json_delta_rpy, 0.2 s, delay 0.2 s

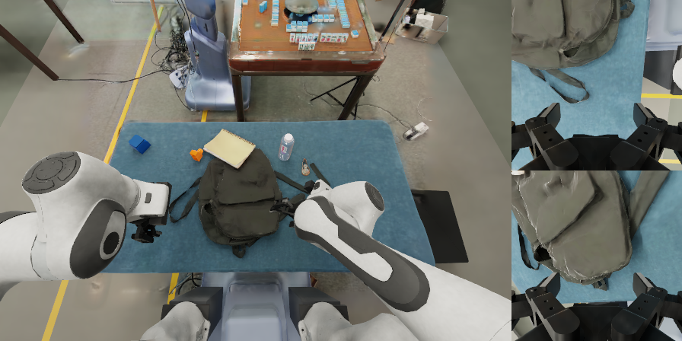R 350 -100 176, 1 54 -84, -46 -75 -48, 85. L 330 258 316, 0 0 -100, -100 -2 0, 85. Camera 225 -18 890, 39 1 -92, 0 -100 -1

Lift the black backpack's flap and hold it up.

{"right": {"position": {"x": -2.1, "y": -0.8, "z": -14.1}, "rotation": {"roll": 2.2, "pitch": -1.3, "yaw": 4.4}}}
